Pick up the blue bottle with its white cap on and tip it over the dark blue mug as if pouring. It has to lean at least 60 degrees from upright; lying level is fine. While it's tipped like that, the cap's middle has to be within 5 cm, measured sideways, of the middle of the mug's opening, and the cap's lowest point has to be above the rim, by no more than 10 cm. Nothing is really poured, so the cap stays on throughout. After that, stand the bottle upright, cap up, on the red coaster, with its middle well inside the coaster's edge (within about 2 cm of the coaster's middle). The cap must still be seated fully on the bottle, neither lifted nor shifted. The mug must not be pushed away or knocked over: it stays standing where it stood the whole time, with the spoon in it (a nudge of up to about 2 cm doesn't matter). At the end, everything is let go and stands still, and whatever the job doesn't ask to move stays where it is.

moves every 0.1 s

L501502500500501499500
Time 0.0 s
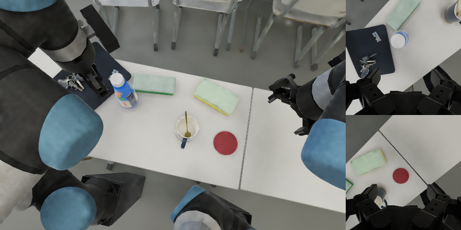C576 R568624281501600502559501419085 L454627303499600501559501419085

L502506501498502496500
L505513503497505492500
L507521505496508486500
L509529508495512481500
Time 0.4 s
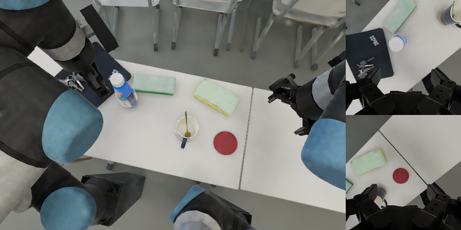C576 R568624281501600502559501419085 L455629304505600499556497417085

L509533511497515475500
L508535513499517471500
L506534516503519468500
L503531517508519466500
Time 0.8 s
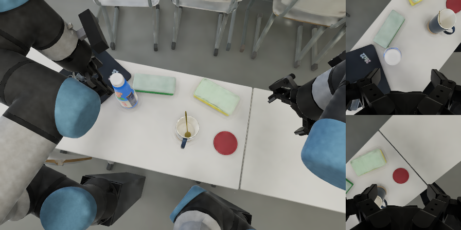C576 R568624281501600502559501419085 L457636307528596497542485411085

L499527518512519465500
L495521517516518467500
L491516515519516469500
L489511513520514473500
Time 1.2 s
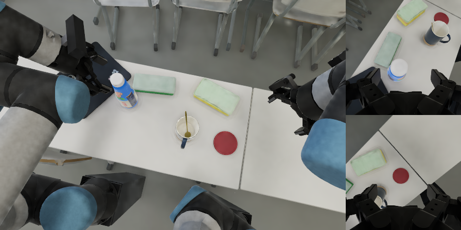C576 R568624281501600502559501419085 L456641312553585503524488404085

L489508509518511478500
L491505506514508484500
L493504503509505490500
L496504501505502495500
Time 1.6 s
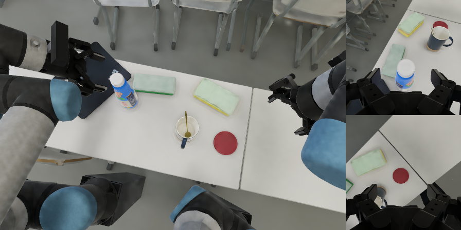C576 R568624281501600502559501419085 L454642314565575509515499401085

L498504499502501498500
L499504498
L499503498
L499503498
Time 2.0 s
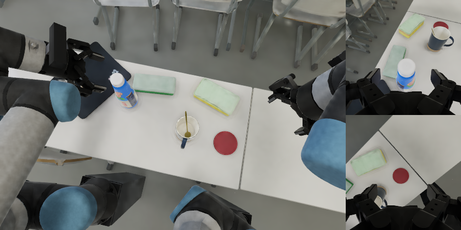C576 R568624281501600502559501419085 L454642314566575510515500401085

L499502499
hold
hold
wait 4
L503505502500501498500
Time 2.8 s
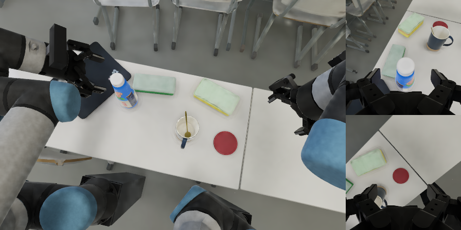C576 R568624281501600502559501419085 L454643313566575509515499401085

L511520505500505493500
L519540507500509486500
L526558505500513479500
L528568501500515475500
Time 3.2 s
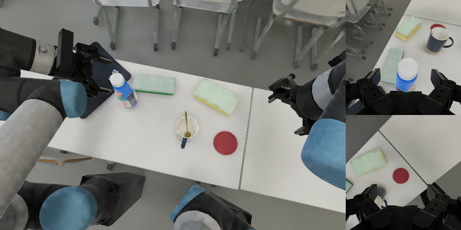C576 R568624281501600502559501419085 L457651315573568505508498400085

L526567496501513474500
L520554494501510477500
L513537494501506484500
L508521495501504490500
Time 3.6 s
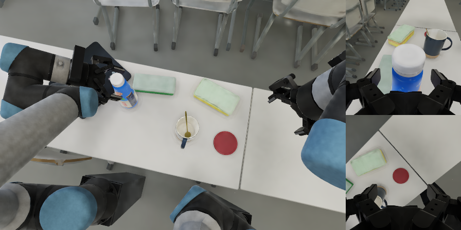C576 R568624281501600502559501419085 L463665315585553498499499400085

L504511497501502495500
L502505498501501497500
L501502499
hold
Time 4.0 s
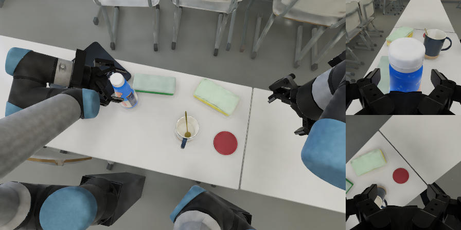C576 R568624281501600502559501419085 L464667314586550498497500400085

hold
hold
hold
hold
hold
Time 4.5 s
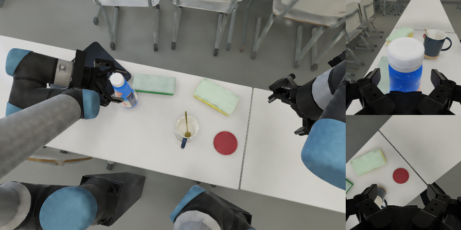C576 R568624281501600502559501419085 L464667314587550498497500400085

L500500500500500500460
L500499500500500500460
R501499500 L500499500500500500460
hold
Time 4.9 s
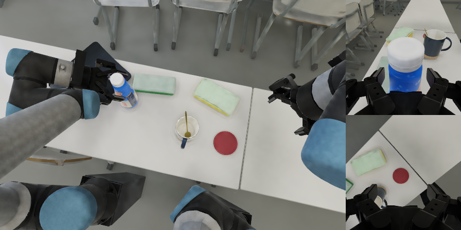C576 R568624281501600502559501419085 L464667314587550498497500400064

R508492505 L501492499500500501460
R514485509 L503485498500500502460
R521478513 L509478495501500509460
R525474515 L514474493502500516460
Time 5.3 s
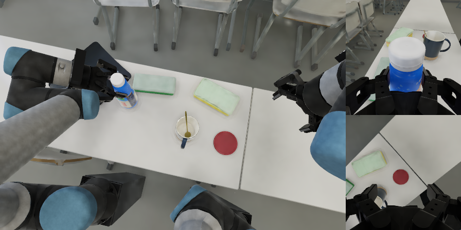C576 R571621283501600502559501419085 L464664313585552498497499400047

R527471516 L521472489502500522460
R528470517 L526471485502500526490
R529469517 L531470482503500528490
R530468518 L534468480503500528490
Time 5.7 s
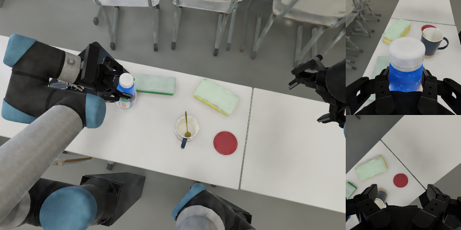C576 R577614287501600502559501419085 L470658310573568497497499400047

R523476514 L527475485503500521490
R516483510 L519481490502500514490
R509490506 L511488495502500507490
R505495503 L506493498501500503490
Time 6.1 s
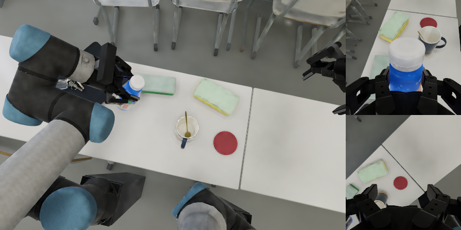C576 R581609290501600502559501419085 L475653307562578498497499400047

R502497501 L503495500
L502497500
L501497501
L501498501
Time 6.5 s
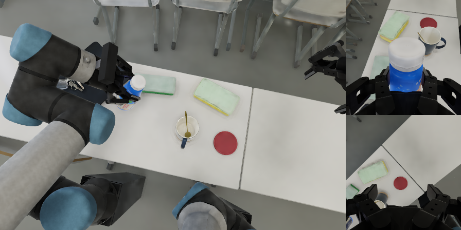C576 R582609290501600502559501419085 L476653307562579498497500400047

hold
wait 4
L502503499499500502490
L509509495496501507490
L518517489493502515490
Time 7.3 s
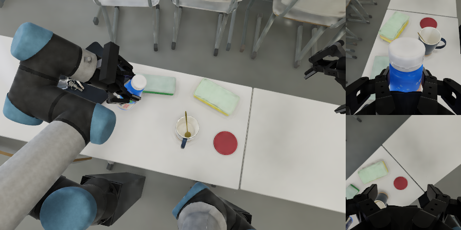C576 R582609290501600502559501419085 L477653307560580497497499400047

L528524481490504524490
L535530473489506534490
L539531466491508542490
L540528462496510548490
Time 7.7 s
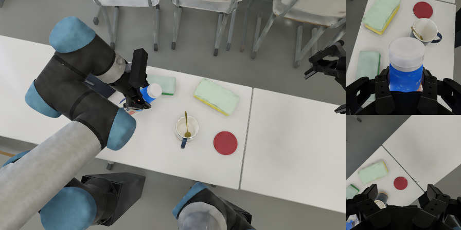C576 R582609290501600502559501419085 L485659301539591486494488401047

L538521460503511550490
L536512461510513550490
L533503465517514546490
L530495471521514540490
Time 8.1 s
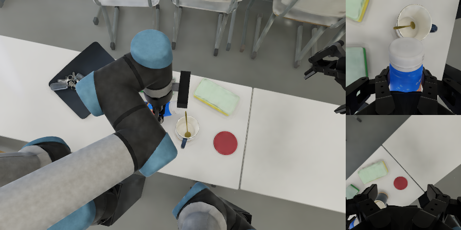C576 R582609290501600502559501419085 L494663292498599488489487401047

L526490477521513531490
L520489484518511522490
L514492490512508514490
L508495494507505508490
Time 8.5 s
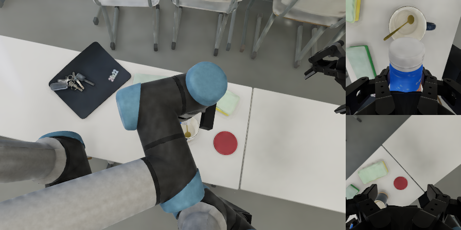C576 R582609290501600502559501419085 L500661288476597503482498402047

L504497497504502504490
L502499499502501502490
hold
hold
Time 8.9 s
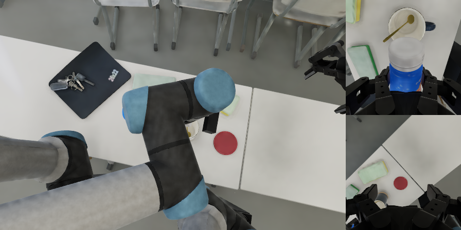C576 R582609290501600502559501419085 L500661287473596505480500402047

hold
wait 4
L511492496499501497490
L522485493497501494490
L540472488495503488490
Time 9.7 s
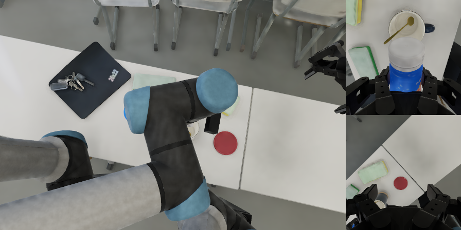C576 R582609290501600502559501419085 L503659287475597505480500402047

L554462483493504484490
L565454480491505479490
L571449478490506477490
L556460483492505481490
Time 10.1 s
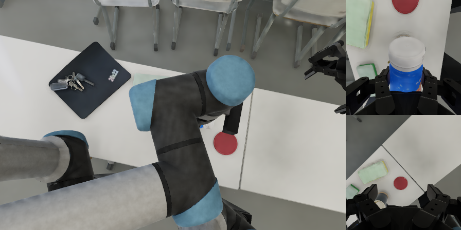C576 R582609290501600502559501419085 L517650283490599500476497403047

L556459483491505480490
L557459483490506478490
L559459482489506475490
L560458482488507473490
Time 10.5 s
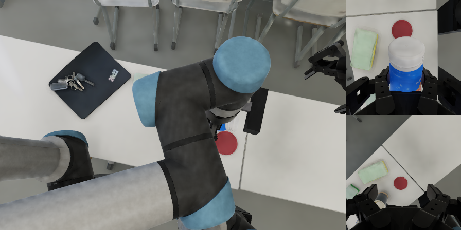C576 R582609290501600502559501419085 L531640280508599492471495404047

L557460483488507472490
L553461484487507471490
L547465486487507471490
L542468488487507471490
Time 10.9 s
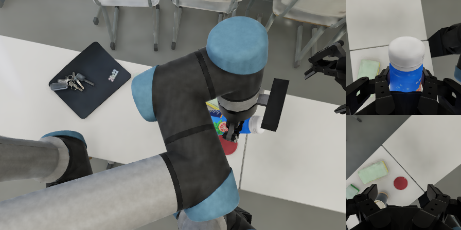C576 R582609290501600502559501419085 L544631276531593482464494407047

L536473490487507471490
L530477491487507471490
L524481492487507471490
L520484493487507471490
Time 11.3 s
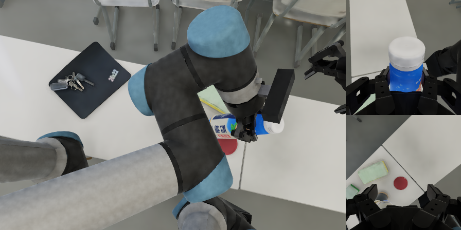C576 R582609290501600502559501419085 L553625274551581471457494410047

L515488495488507471490
L511491496488507471490
L506494497488507472490
L503496498489507474490
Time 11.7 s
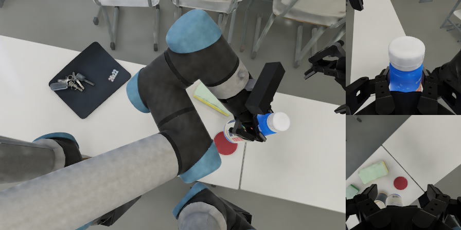C576 R582609290501600502559501419085 L556622273567563461451497413047

L500498498492505481490
L499499499494504487490
L498500499497502493490
L498501500498501496490
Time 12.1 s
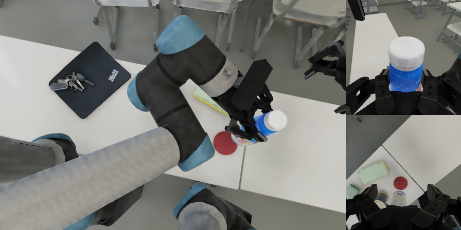C576 R582609290501600502559501419085 L557621273573552455448500415047

L498501500
L498501500
L498501500
hold
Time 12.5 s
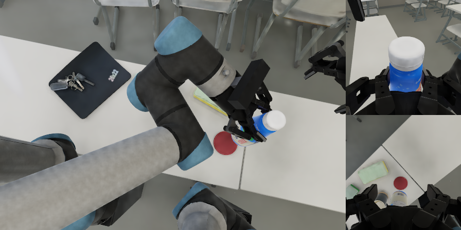C576 R582609290501600502559501419085 L556622273574550455448500415047

hold
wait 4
L502506501
L505522503
L508545504
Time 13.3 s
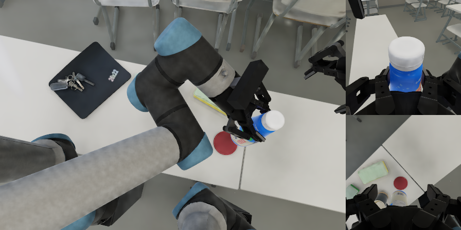C576 R582609290501600502559501419085 L557624273574550455448500415047

L509571505
L507591504
L502602502
L496603499
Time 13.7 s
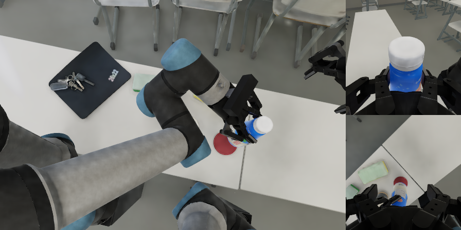C576 R582609290501600502559501419085 L559643274574550455448500415047

L491592496
L490572496
L492548496
L495528497
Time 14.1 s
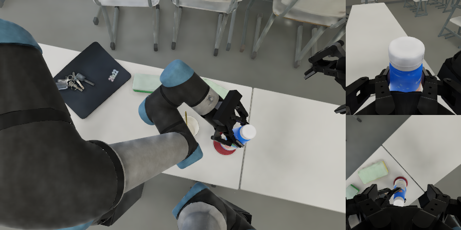C576 R582609290501600502559501419085 L557662273574551455448500415047

L497515498
L498507499
L499504500
hold
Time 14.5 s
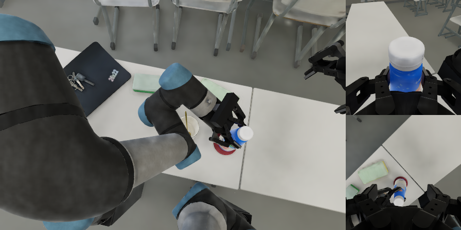C576 R582609290501600502559501419085 L556664273574550455448500415047

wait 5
L501500500
L501501500
L501502500
L501503500
L501504500499500499490
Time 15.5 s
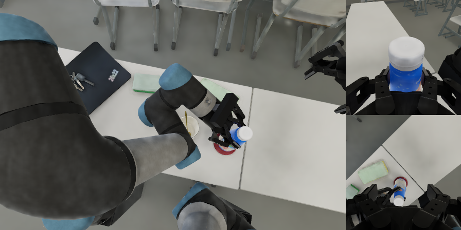C576 R582609290501600502559501419085 L556665273574550455448500415047

L501503500
L501502500
hold
hold
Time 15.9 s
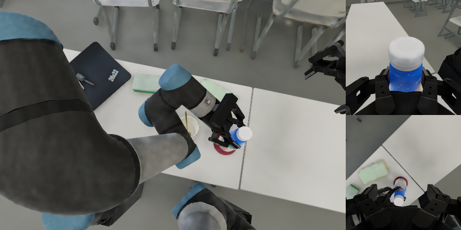C576 R582609290501600502559501419085 L556666273574550454448499415047

hold
L501500500500500500538
L500499500500500500538
L495495504500500500538
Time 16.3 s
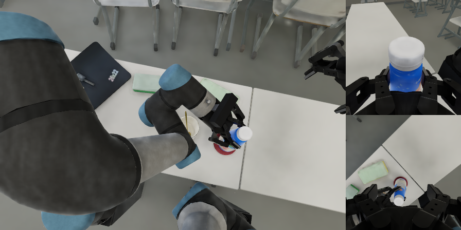C576 R582609290501600502559501419085 L556666273574549454448499415050

L489490507500500500538
L475477517501500500532
L462466525501500500518
L455460529
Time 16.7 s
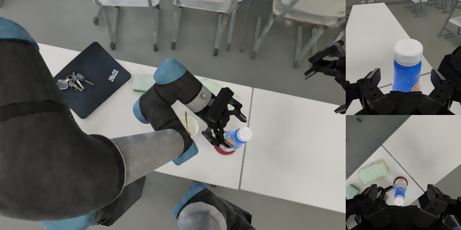C576 R582609290501600502559501419085 L551661277574550454448500415084

L452458530
L462468522
L474478514
L484487507
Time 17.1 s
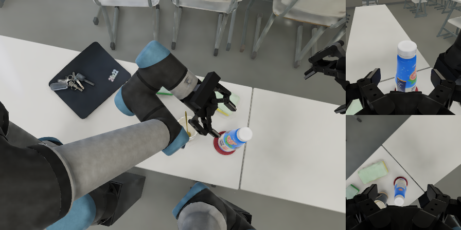C576 R582609290501600502559501419085 L542653282574550455448500415084

L492493503
L496496501
L498497500
L499498500
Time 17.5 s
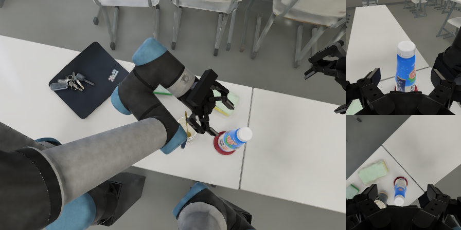C576 R582609290501600502559501419085 L541652283574550455448500415084

hold
hold
hold
hold
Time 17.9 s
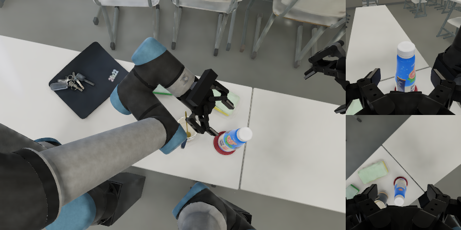C576 R582609290501600502559501419085 L540652283574550455448500415084

hold
hold
hold
hold
